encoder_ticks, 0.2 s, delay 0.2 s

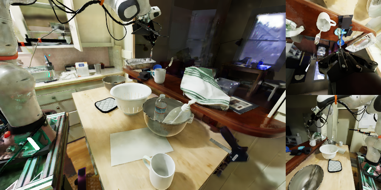R joints 37 8 -28 -99 28 141 -35, 726 167 428, 54 33 -77, -48 88 4, 8. Camera 282 -588 473, 40 79 -46, 90 -43 3
2466,2137,1727,923,2366,3654,1654,8

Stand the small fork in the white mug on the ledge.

2314,2298,1768,1111,2581,3546,1361,0
